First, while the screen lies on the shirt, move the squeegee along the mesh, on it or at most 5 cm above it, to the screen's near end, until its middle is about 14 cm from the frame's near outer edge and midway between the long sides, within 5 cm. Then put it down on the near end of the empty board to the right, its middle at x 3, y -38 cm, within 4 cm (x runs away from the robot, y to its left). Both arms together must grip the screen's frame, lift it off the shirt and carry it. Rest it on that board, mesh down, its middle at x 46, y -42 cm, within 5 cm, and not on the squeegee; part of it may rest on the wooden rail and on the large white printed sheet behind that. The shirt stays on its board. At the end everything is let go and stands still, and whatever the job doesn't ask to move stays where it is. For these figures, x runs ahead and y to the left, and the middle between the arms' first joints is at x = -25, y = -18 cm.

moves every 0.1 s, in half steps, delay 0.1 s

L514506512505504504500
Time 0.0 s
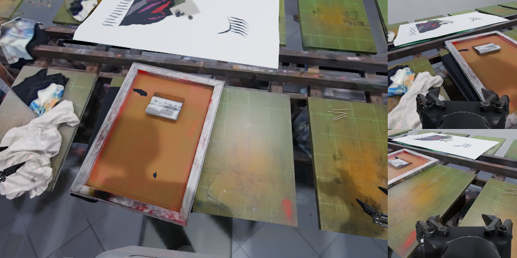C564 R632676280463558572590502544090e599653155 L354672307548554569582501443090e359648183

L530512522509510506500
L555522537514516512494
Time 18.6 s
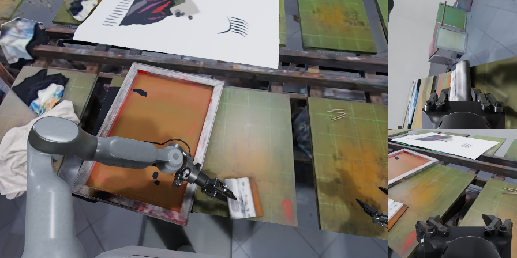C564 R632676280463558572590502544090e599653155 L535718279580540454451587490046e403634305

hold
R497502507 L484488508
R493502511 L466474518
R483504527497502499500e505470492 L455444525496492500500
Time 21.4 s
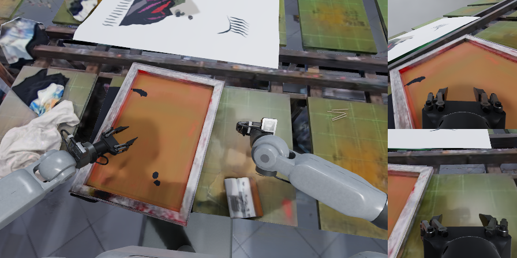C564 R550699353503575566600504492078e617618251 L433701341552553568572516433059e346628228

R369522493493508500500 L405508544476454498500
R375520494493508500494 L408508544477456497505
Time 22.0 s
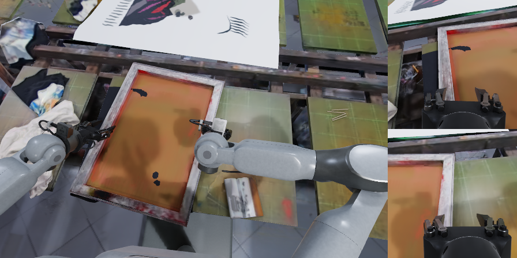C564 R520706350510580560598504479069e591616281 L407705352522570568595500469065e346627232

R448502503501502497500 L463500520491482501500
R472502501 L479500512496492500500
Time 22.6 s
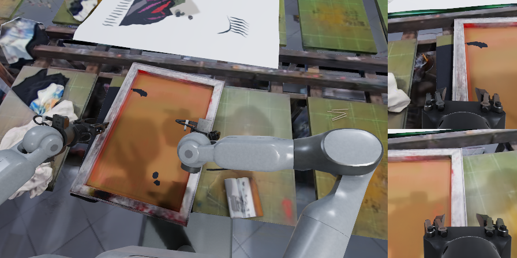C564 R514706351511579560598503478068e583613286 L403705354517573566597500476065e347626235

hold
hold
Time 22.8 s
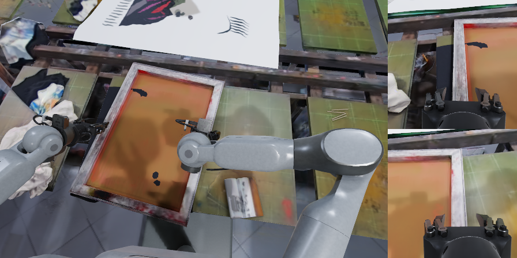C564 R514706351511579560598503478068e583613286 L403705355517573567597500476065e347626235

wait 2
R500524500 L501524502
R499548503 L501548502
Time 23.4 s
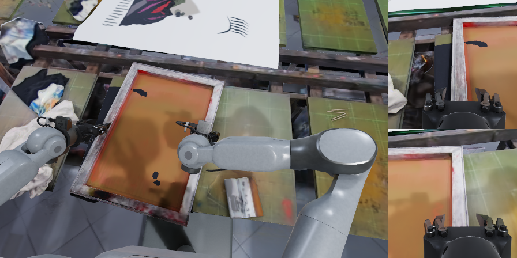C564 R514713352511579560597504478068e582616288 L404711355517572567597499476065e347625238

R501560495e477502512 L495562496
R503542498 L493548497
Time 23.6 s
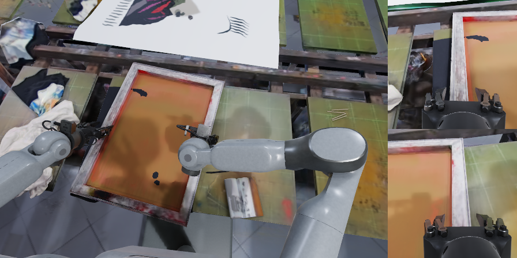C564 R514720351511579560597503478068e580617289 L403718355517572567597499476065e348625241

R500520500 L495524499
R501510497 L496512498
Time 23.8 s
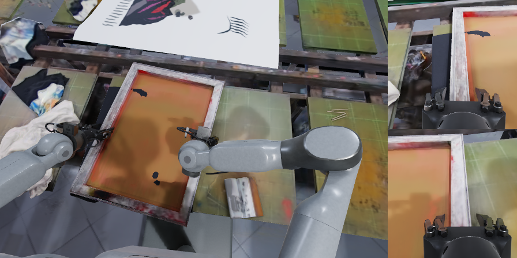C564 R514722351511579560597503478068e579617289 L403720355517573567597499476065e348624242

R500502500500500500460 L497504499500500500460
R500500500500500500460 L497504499500500500460
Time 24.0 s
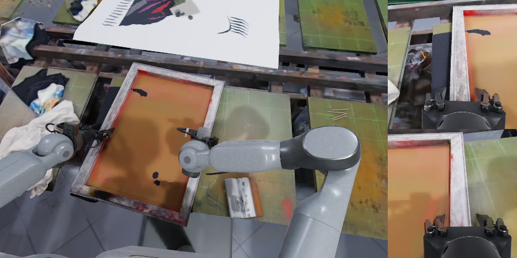C564 R514722351511579560597503478058e579617290 L403720355517572567597499475055e348624242

R500500500500500500460 L497504499500498500460
R500500500500500500461 L501504497500498500461
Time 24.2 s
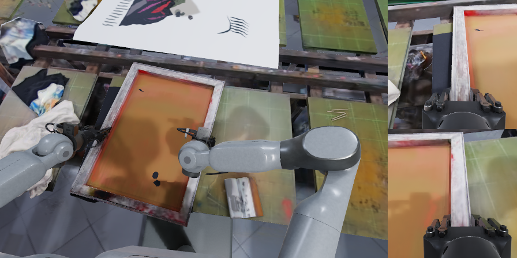C564 R514722351511579560597503478041e579618290 L403720355517572567597499476041e348624242

R500500500500500500461 L501504497500500500461
R500500500500500500461 L501504497500500500461
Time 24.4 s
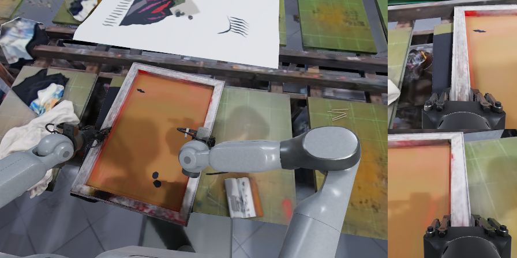C564 R514722351511579560597503478041e579618290 L403720355517572567597499476041e348624242

L501504497
L499504498
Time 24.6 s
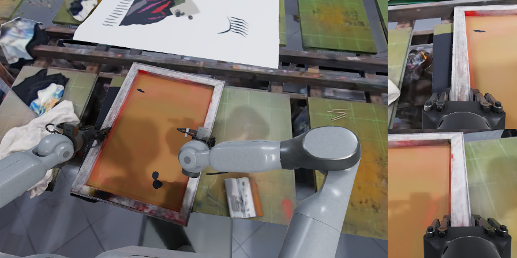C564 R514722351511579560597503478041e579618290 L403720355517572567597499476041e348624242

hold
L501502497
L501502497
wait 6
R501484497 L505484497
R504468495 L509466495
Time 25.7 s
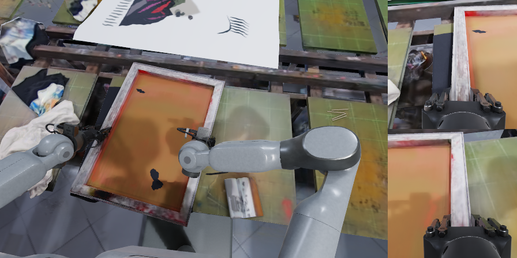C564 R514722351511580559597503478041e579617289 L403720355516572567597500476041e348625242

R508440498 L513438499
R511416503 L517410508
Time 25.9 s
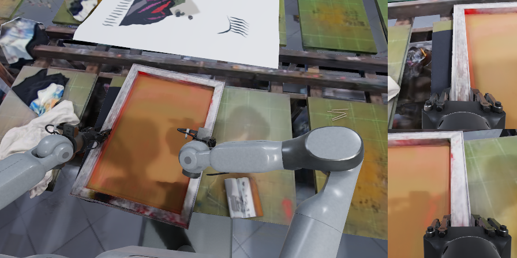C564 R515719348511581558598502478041e581615288 L404718352516575565597499476041e347625239

R539410514e543440462 L543404516509502499490
R564420517e562442448 L570412518509500499490
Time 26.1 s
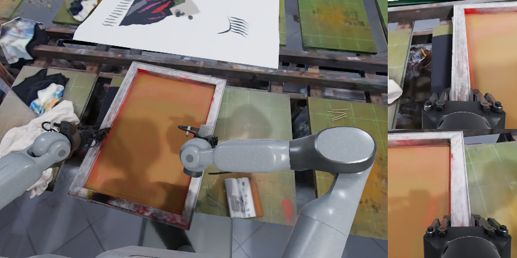C564 R518711348511581558598502478041e585610285 L406710352516574565597499477041e347625238

R594446527505500501490 L599440524508500498490
R610468534507500500490 L615460531509500499490
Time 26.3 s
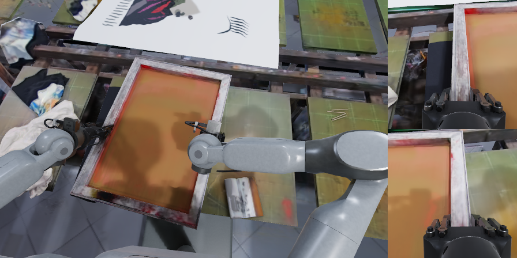C564 R526706350511580559598502479041e591607279 L415706353515573566598500478041e348623244

R617482539505500501490 L620474535506500499490
R616484544504498500490 L620476539506502499490
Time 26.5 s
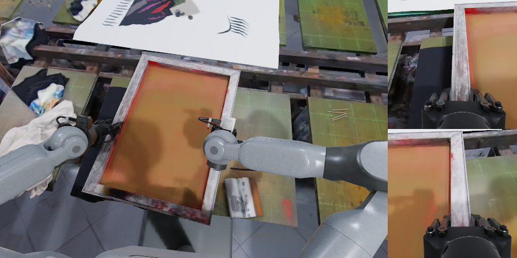C564 R537706353511580560598502480041e599606272 L426705355515573567598500479041e352620254

R614482552 L618476548508502498490
R611482556505500501490 L616476551508500498490
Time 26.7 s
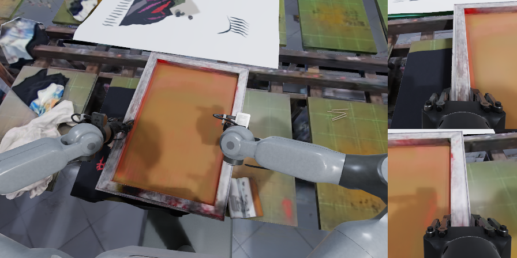C564 R548705358510579560598502481041e605606266 L437705358515573567598500479041e357617265

R613484558505500501490 L616476551508500498490
R613482558505500501490 L617476553508500498490
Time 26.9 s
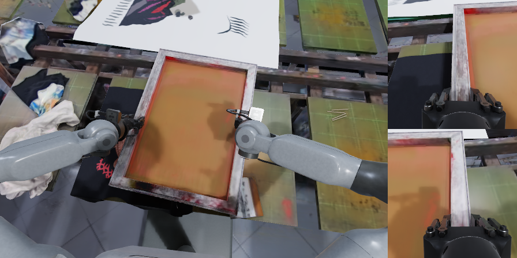C564 R559705363509579561598502482041e610607260 L448705362514572568598500480041e364616276

R611482559507500500490 L617476553506498499490
R612480561507500500490 L617476553506498499490
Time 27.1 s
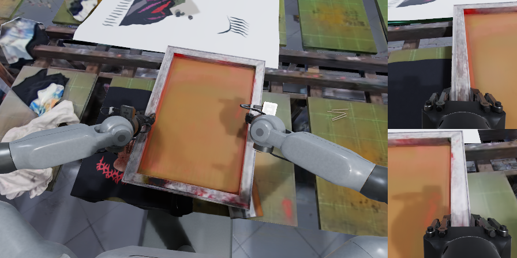C564 R570705368509578561599502483041e613608256 L459705366513572569598501481041e372615285

R611480559 L617474553507500496490
R611480559505500501490 L617476553507500496490
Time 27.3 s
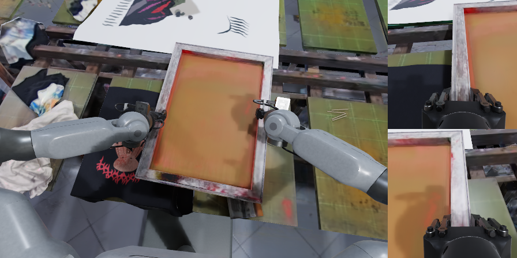C564 R580705373508578562599502484041e615609253 L469705370513571569598501481041e382615293

R613480562507500500490e512514481 L617476553507498496490
R613478562507500500490 L618476552507498496490
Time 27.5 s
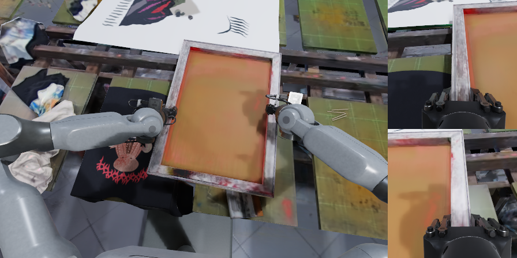C564 R591705378507578562599502485041e616610251 L480705374512570570598501482041e391616299

R612480561506500499490 L617476550507498496490
R612480561506500499490 L617476550505498497490
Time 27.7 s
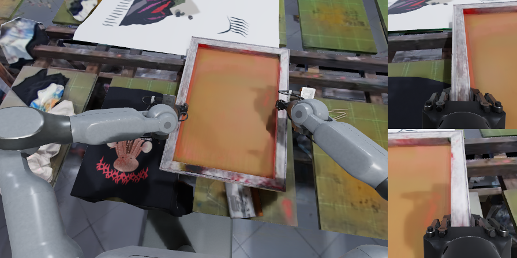C564 R602704383507577563599502486041e616611251 L491704378512569571599501483041e401617304

R608482558 L613478548505498497490
R605484558504500500490 L609480548505498497490
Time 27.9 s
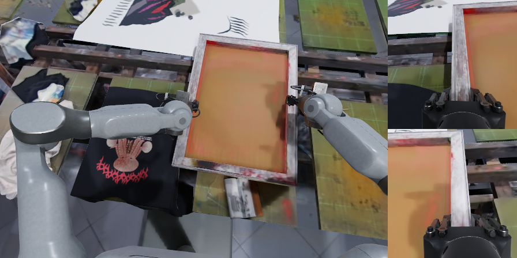C564 R613704388507577564599503487041e615612252 L502704382511569571599501484041e412619308

R582502551 L588500540505498497490
R563520541506500499490 L569516533504498495490
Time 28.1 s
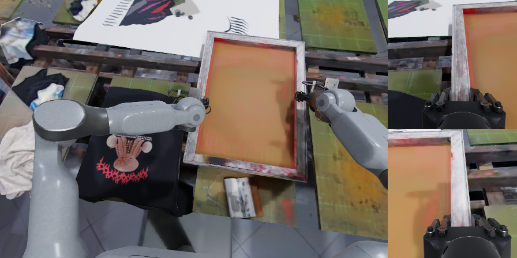C564 R622705392506577564599503487041e614613255 L510705386511568572599501484041e420621310

R532536525 L536532520e535544504
R513540513e486508523 L519534512e515540502
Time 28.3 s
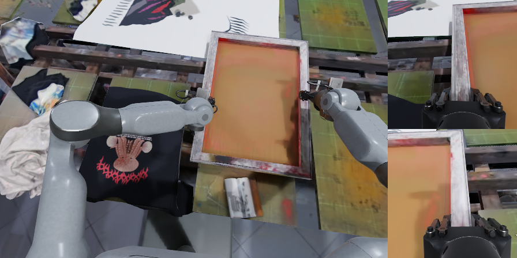C564 R625709394506576565599503487041e613614258 L514710387511568573599501485041e424625310

R502528511e488500519 L510522508
R503512510 L510506508
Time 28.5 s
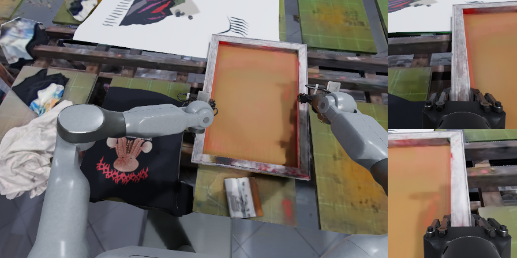C564 R625714394506576565599503488041e612615259 L514715387511568572599501485041e425628310

R503502510 L511496510
R502506508 L511502507
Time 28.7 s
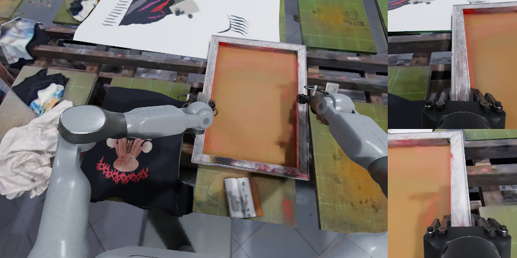C564 R625715394506575565599503487041e612615260 L514715388511568573599500485041e425629310

R503502505 L509500504
L508498502
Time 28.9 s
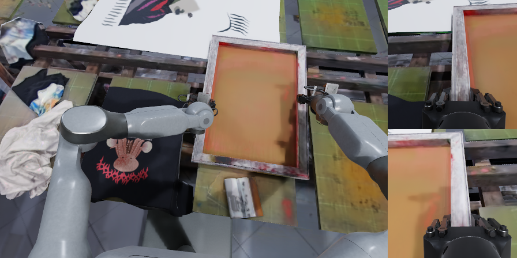C564 R625715395506575566599503487041e611616260 L514715388511567573599500485041e426629310

L507498500
L507498500
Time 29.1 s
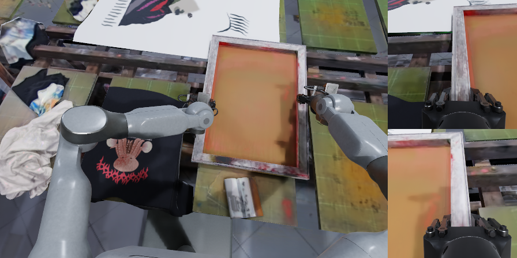C564 R626715395507575566599503487041e611616260 L514715388511567573599500485041e426630310

L507498500
L507498500
L506498499
L506498499
L506498499
L506498499
L506498499
L506498499
L504498500
L504498500
L503498498
L503498498
L503498498
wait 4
R498500501500500500523 L502498499500500500522
R498500501500500500523 L502498499500500500522
R498500501500500500520 L500498500501500502520
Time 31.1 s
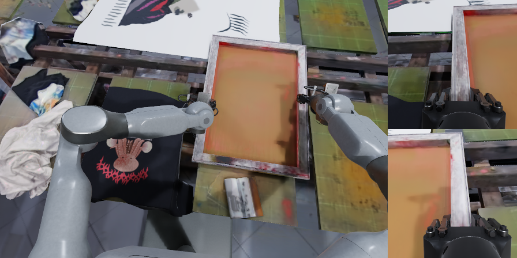C564 R625715395507575566599502487056e611616261 L517715387513567573599498484056e426630310

R501502497498500501506 L485500509502498503506
L481502511
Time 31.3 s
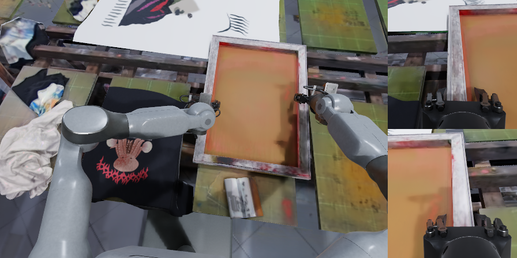C564 R625715395507575566599503487062e611616261 L517715387513567573599498484061e426630310

L485500509
L488500507
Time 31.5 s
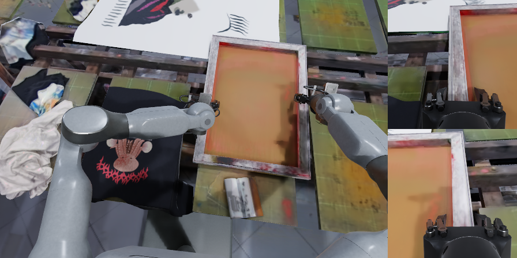C564 R625715395507575566599503487062e611616261 L516715387512567573599499484061e426630310

R499484491 L492484495
R499468482 L492468486
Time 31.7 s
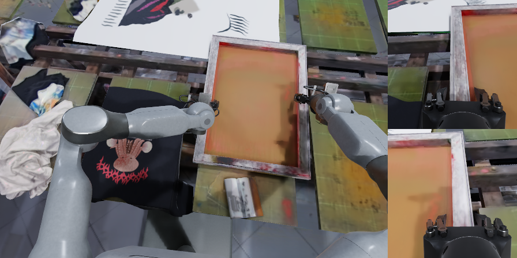C564 R625714395506575565599503487062e612615260 L515714387511567573599500485061e425629310

R497442472 L497444472
R494430464 L499432461
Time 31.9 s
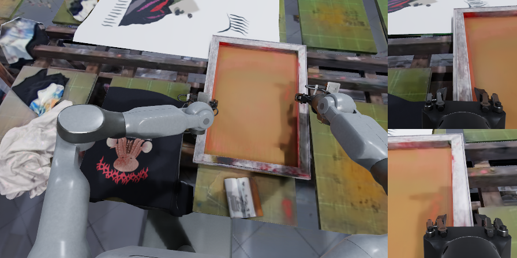C564 R625710392507576565599502487062e613613256 L514710385511567573599500485061e423626310

R493422462 L502426457
R495422461 L502426457
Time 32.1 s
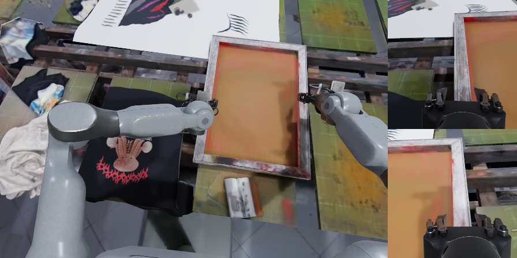C564 R624703388507576565599502487062e616610251 L513702381511567573599500485061e421622310

R496434467 L501438464e476482496
R497448476 L501450471e481492495
